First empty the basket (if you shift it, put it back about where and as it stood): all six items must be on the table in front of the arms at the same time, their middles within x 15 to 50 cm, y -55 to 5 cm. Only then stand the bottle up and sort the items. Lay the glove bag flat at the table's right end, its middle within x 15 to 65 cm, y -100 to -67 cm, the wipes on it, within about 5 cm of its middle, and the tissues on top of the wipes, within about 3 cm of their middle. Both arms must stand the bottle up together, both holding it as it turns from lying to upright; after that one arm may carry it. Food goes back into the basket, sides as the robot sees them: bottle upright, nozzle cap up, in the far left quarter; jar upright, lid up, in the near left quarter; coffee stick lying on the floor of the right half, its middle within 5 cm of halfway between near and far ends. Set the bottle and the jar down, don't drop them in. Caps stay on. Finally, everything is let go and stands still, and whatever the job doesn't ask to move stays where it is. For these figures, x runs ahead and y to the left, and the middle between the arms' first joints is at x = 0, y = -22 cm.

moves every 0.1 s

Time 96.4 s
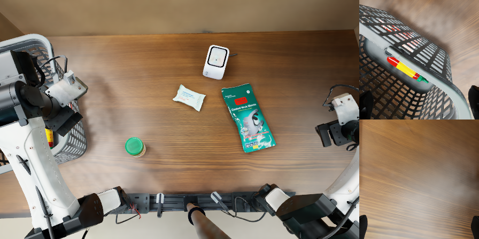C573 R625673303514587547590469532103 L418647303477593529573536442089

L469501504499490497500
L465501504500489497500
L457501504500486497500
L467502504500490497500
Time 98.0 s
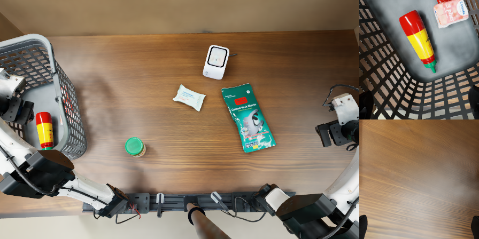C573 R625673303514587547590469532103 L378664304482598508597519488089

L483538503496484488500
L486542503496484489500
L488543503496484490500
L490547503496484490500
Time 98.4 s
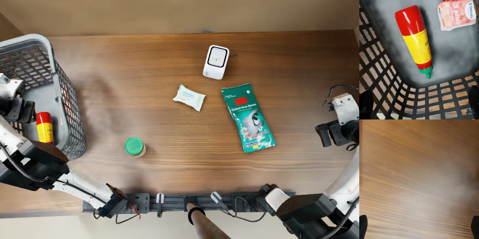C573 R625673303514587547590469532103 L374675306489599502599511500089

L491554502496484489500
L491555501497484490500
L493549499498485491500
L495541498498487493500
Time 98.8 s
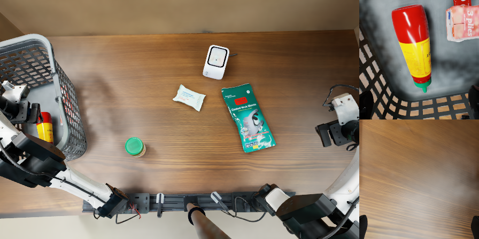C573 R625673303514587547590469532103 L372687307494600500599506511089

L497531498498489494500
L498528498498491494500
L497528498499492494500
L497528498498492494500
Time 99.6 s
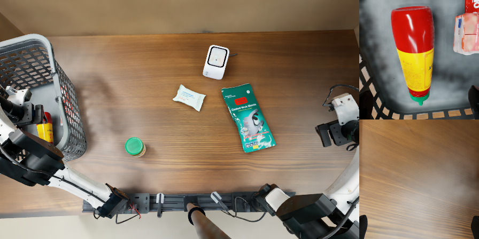C573 R625673303514587547590469532103 L371696308497600499598503521089

L498525497498494495500
L498522497498495495500
L499519496498495495500
L499517496498496495500
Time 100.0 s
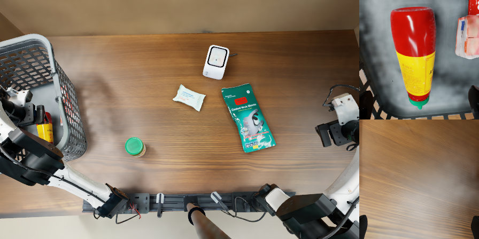C573 R625673303514587547590469532103 L370698308497600499597503523089

L499516496498496495500
L498515496498496496500
L498515497498496496500
L499512497499497496500
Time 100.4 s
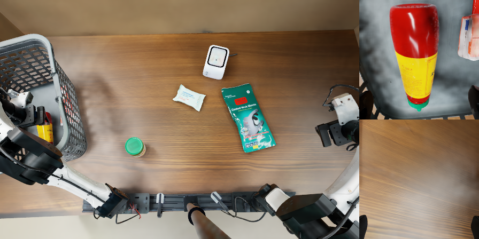C573 R625673303514587547590469532103 L370701307499600498597501525089

L500506499
hold
hold
hold
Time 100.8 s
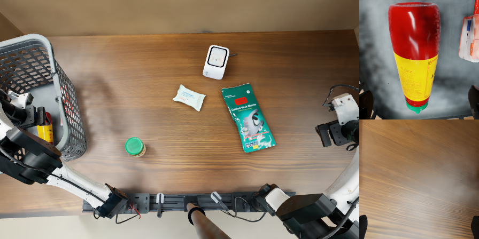C573 R625673303514587547590469532103 L370702307502600498596499526089

L499512501
L497523502500500501500
L498532501
L500533499
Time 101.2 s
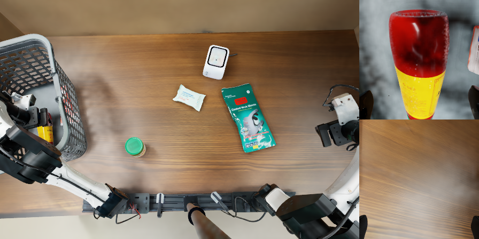C573 R625673303514587547590469532103 L369709308500600499596500527089

L501530498
L500527497
L500520497
L501515497
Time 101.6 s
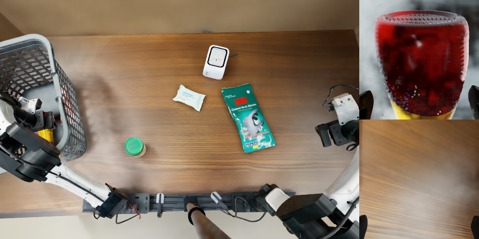C573 R625673303514587547590469532103 L369717308501600499596500527089

L500508497
L500505498
L500504498499500501494
L500504498499500501494
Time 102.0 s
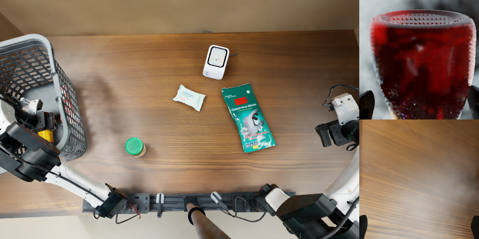C573 R625673303514587547590469532103 L369719308501600499596500527085

L500503498499500501488
L499501499499500501488
L499500499499500501488
L499500498499500501488
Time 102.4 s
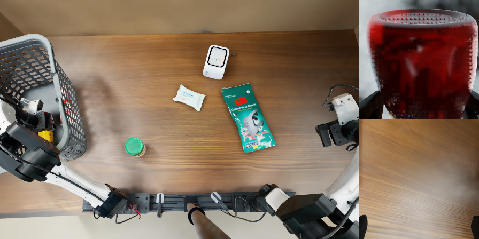C573 R625673303514587547590469532103 L369719308501600499596500527070

L499500498499500501488
L500500498499500501488
L499500499499500501488
L500500500499500500488
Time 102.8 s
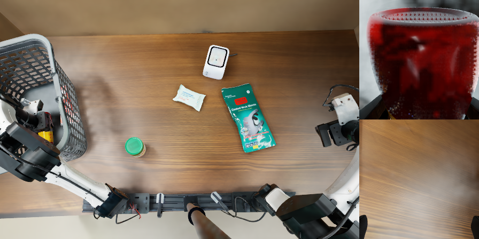C573 R625673303514587547590469532103 L369719307500600498596500527055

L500499500500500500488
L500499500500500500494
L500499500500500500494
L501487500500500500494
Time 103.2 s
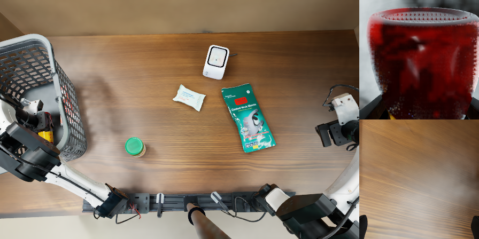C573 R625673303514587547590469532103 L369719307501600498596500527055

L501474500500500500504
L501456503
L497439510503500504500
L494435514506500507500
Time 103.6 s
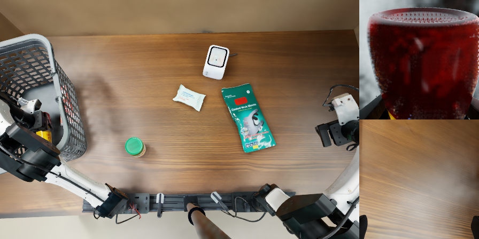C573 R625673303514587547590469532103 L371711305506600493596496528055

L496437514506500507500
L498451512506501507500
L497463512506502507500
L498472510506502506500
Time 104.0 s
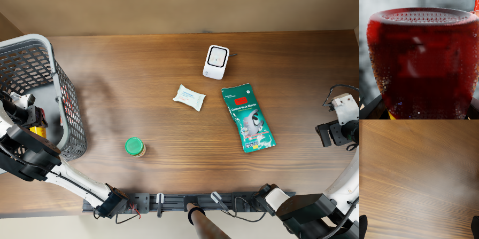C573 R625673303514587547590469532103 L371704306506600494596496529055

L497473509506501506500
L497473509505501506500
L497473508505501506500
L498477507505501506500
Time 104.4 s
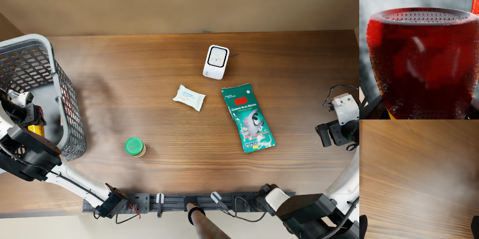C573 R625673303514587547590469532103 L371702307504600495596498529055

L500483504504501504500
L499489502502501503500
L499496501
hold
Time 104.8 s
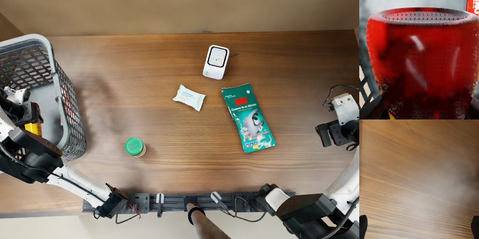C573 R625673303514587547590469532103 L371697308500600498596501528055

hold
hold
L502487501500503500500
L505472502500505500500
L506455504503509503500
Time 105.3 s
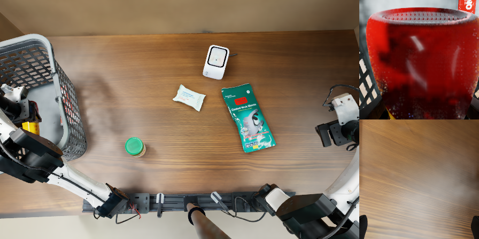C573 R625673303514587547590469532103 L372690308500600498597501526055

L506447507507512507500
L507443506510513511500
L509436505512514514500
L514433505513515516500
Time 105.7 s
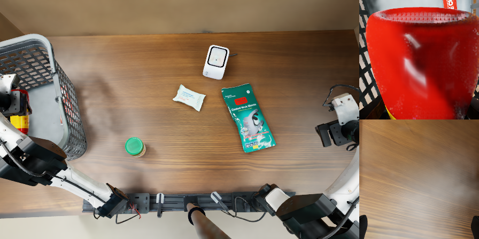C573 R625673303514587547590469532103 L374671310488599509598510514055

L517435506513516516500
L527443508512518515500
L534449510510519513500
L538464511507518509500
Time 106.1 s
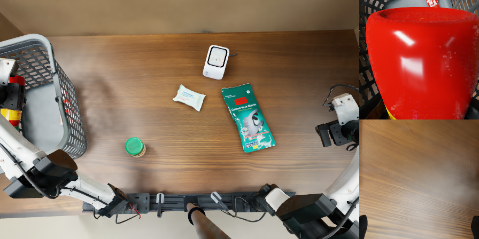C573 R625673303514587547590469532103 L383652312475594524597525501055

L537476512504517506500
L536485511502515504500
L525494508501511502500
L526498508500510501500
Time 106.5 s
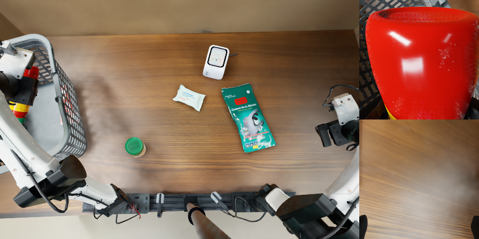C573 R625673303514587547590469532103 L396642316474590535593533486055

L531502507499511500500
L539505510498513499500
L529507508498510499500
L528508508498509498500
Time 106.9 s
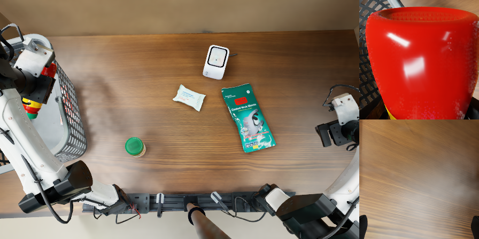C573 R625673303514587547590469532103 L408640318478590538591534474055

L532510509497510498500
L539510512497512498500
L529510509498509498500
L528512506497507497500
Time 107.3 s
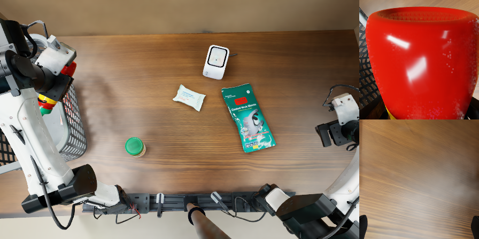C573 R625673303514587547590469532103 L420641321483590540587533462055

L532513507496508497500
L540514510496511497500
L530514508496508497500
L528517505495507497500
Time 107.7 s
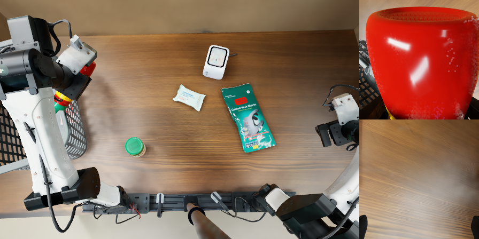C573 R625673303514587547590469532103 L431642323488591541582532452055

L532519505494508497500
L540522506493510497500
L529519506494507497500
L527522505493506498500
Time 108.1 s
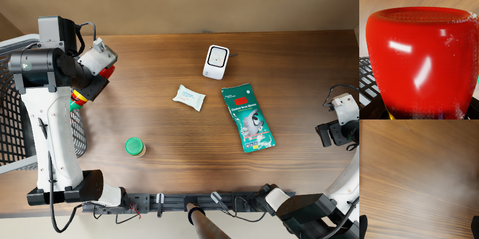C573 R625673303514587547590469532103 L443645323495592538576528442055

L529527505491507498500
L537533505489510498500
L527529505490507498500
L526534506488506499500
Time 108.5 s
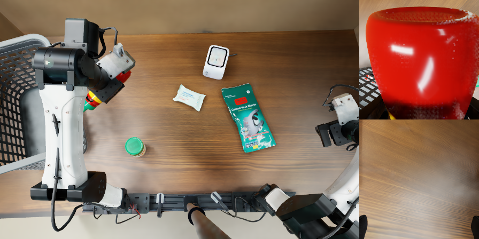C573 R625673303514587547590469532103 L453648323499594534570525433055

L528540506486507499500
L534548505483509500500
L525542505485506500500
L523542504485506501500
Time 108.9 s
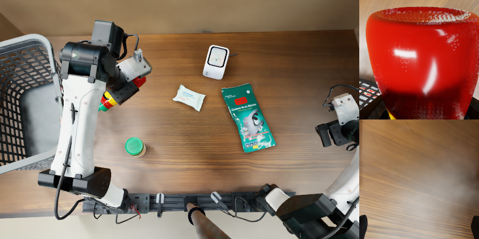C573 R625673303514587547590469532103 L462656323501597524562518424055

L524545502484506501500
L529551500482508502500
L521544501485505502500
L521544500486505502500
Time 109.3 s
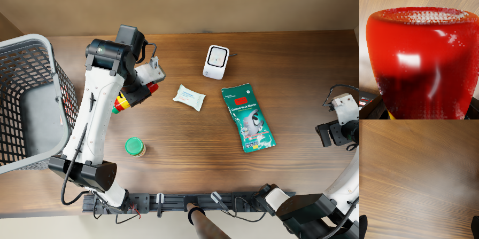C573 R625673303514587547590469532103 L469664322500599514556511418055

L522545499486505502500
L528552497484507503500
L520545498486505503500
L520545497489505502500
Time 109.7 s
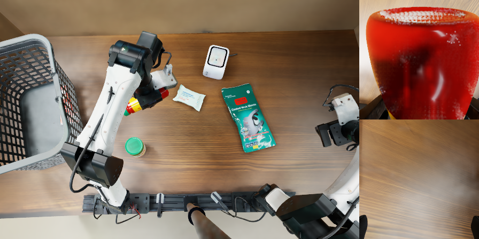C573 R625673303514587547590469532103 L477673322499600505548505413055

L521546496493505501500
L526551493493507501500
L519542490492506501500
L519540491493505501500
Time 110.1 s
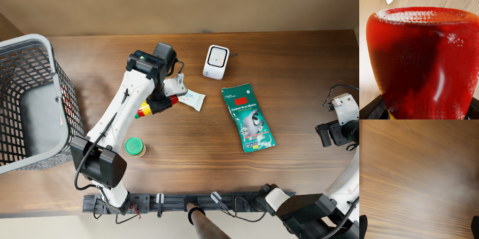C573 R625673303514587547590469532103 L484683321499600504541505409055

L521543493494506501500
L526550490493508501500
L518544489492506502500
L517547489491506503500
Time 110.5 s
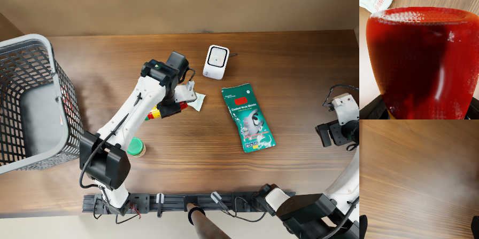C573 R625673303514587547590469532103 L492691320500600506534505406055

L519550490492507503500
L524555489493509503500
L517548487492507503500
L514548487492507504500
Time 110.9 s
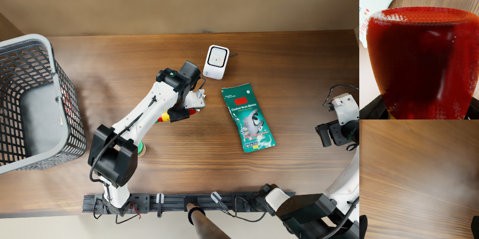C573 R625673303514587547590469532103 L500700319500600506527505404055

L515549489493507503500
L518553488493508503500
L510546486491506504500
L504543486491504504500
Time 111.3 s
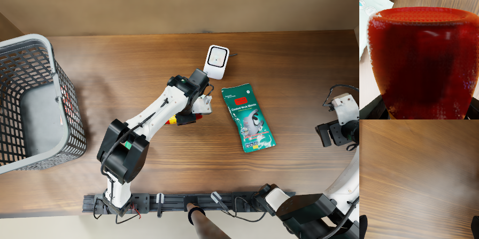C573 R625673303514587547590469532103 L506709318500600505520505402055

L501541490493503503500
L501542489493503503500
L498539487492503504500
L496537486492502504500
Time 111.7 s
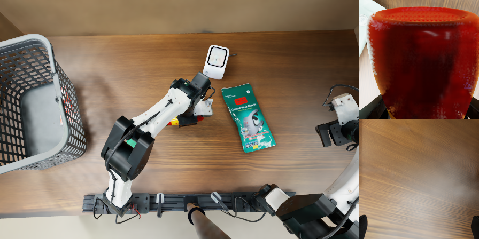C573 R625673303514587547590469532103 L507714319500600505518505402055

L496534488493501503500
L495534489493501503500
L494534488493501503500
L494535487493501504500
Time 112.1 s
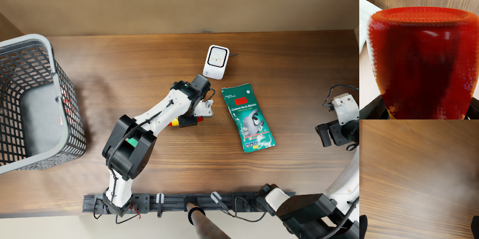C573 R625673303514587547590469532103 L508717319501600506518505402055

L494534487493501504500
L494533487493501504500
L493530487493501504500
L493527488493501503500
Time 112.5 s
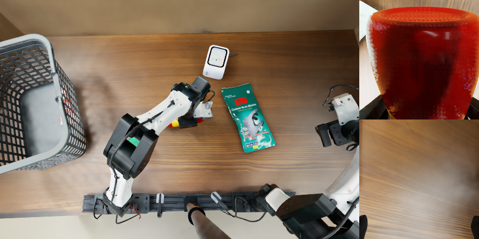C573 R625673303514587547590469532103 L508719319501600505518505402055

L493526488493501503500
L494525488493501503500
L493525488493501503500
L493525488493501503500
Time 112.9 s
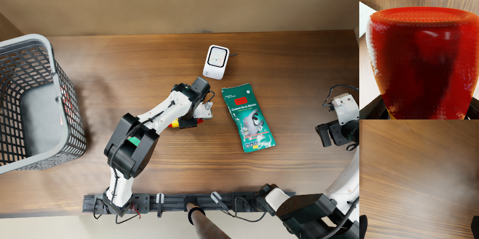C573 R625673303514587547590469532103 L507722318500600504518504402055

L494521489494501503500
L497512494496500501500
L500503499
hold
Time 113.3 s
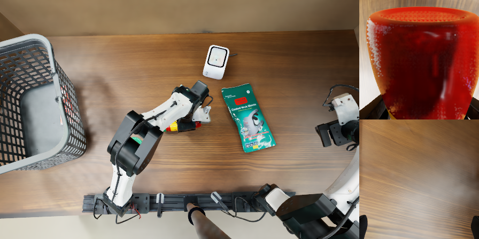C573 R625673303514587547590469532103 L506726315497600500517500401055

hold
L501500500500500499526
L501500500500500499526
L499500500499500500515
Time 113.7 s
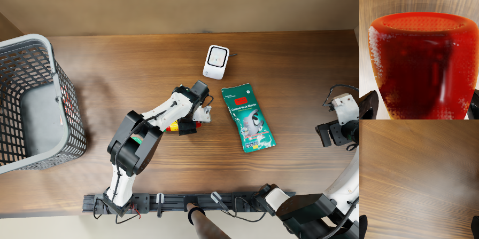C573 R625673303514587547590469532103 L507726316499600499517500401080

L498500500
hold
hold
L499486500
L499471501
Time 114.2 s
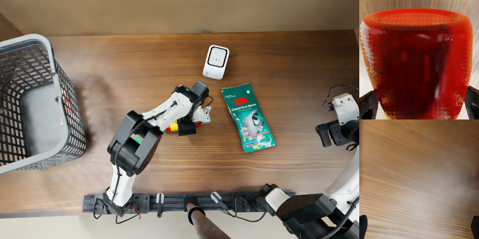C573 R625673303514587547590469532103 L506725315498600498517498401080

L500455504502498500500
L501443509505497498500
L489439509506489497500
L477439510507482497500
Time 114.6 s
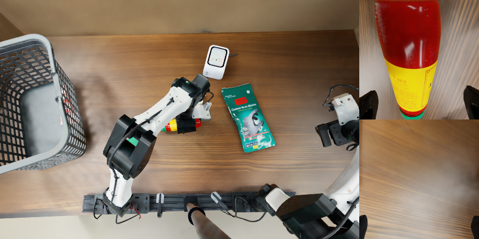C573 R625673303514587547590469532103 L503712313495600494520495402080

L465444509506476498500
L460448509506472499500
L460450507505471499500
L460450506505471499500
